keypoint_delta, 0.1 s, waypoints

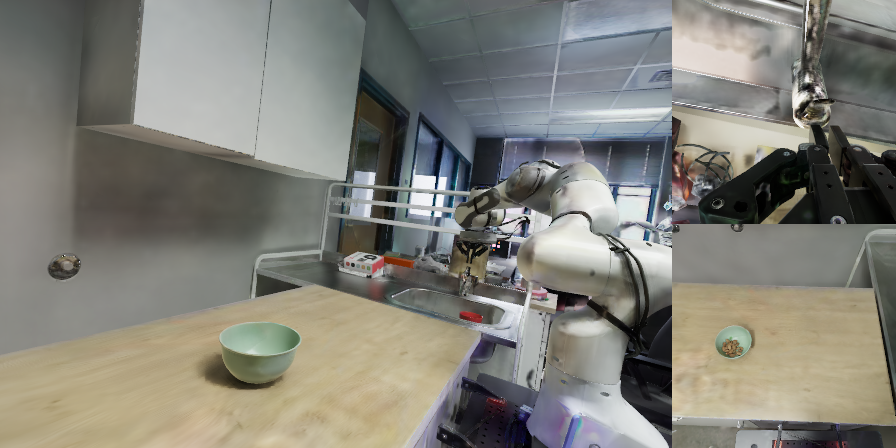R 620 168 1443, 14 90 41, -94 0 33, 11. Camera 331, 1 5 100, 99 -12 0

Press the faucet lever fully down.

R499504502503502494495502497
